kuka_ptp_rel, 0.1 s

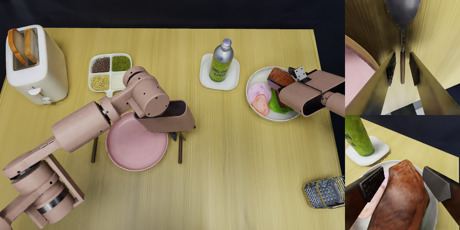R joints -55 55 63 -86 49 55 -12, 667 -312 86, 69 32 -64, 48 -87 9, 71. L joints -142 -108 150 -47 -51 81 -51, 482 12 20, -12 -28 -95, -1 -96 29, 25. Camera 261 -3 802, 35 5 -94, 4 -100 -4

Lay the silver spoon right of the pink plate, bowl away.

R: PTP_REL {A1 -0.20, A2 -1.15, A3 0.12, A4 -2.08, A5 0.34, A6 1.15, A7 1.21}
R: GRIP(59.7)
L: PTP_REL {A1 -1.17, A2 -0.27, A3 -0.47, A4 0.59, A5 -0.84, A6 0.95, A7 0.11}
L: GRIP(24.5)
